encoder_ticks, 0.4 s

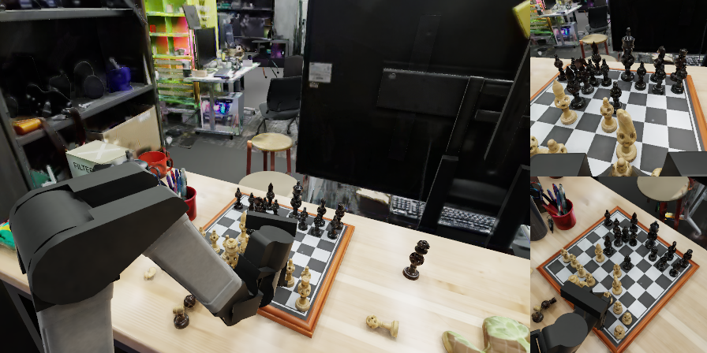R joints -23 98 34 41 -33 -11, 405 -83 64, 92 19 -33, 19 -98 -3, 18. Camera -73 -256 566, 81 33 -49, 39 -92 3
1782,3163,2434,2514,1674,1919,18

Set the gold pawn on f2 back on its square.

1781,3173,2437,2523,1660,1907,12
